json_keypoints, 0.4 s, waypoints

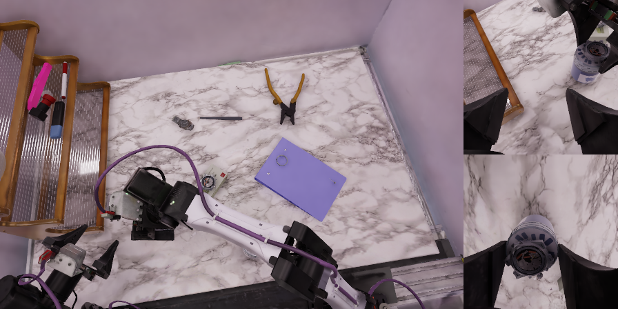R 242 165 86, 0 54 -84, 100 0 0, 65. L 199 296 142, 88 -43 -20, -46 -88 -14, 78. Camera 74 -24 891, 39 -1 -92, -6 -100 -1
{"right": {"points": [241.6, 100.6, 187.2, 199.5, 165.0, 85.8, 284.0, 164.9, 85.9]}, "left": {"points": [93.1, 347.1, 166.4, 176.5, 252.9, 135.5, 221.2, 338.5, 149.4]}}

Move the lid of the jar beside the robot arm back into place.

{"right": {"points": [231.7, 117.7, 175.9, 193.7, 177.5, 72.3, 267.2, 177.7, 71.5]}, "left": {"points": [92.7, 346.4, 166.6, 175.6, 251.7, 135.4, 220.9, 337.7, 149.4]}}
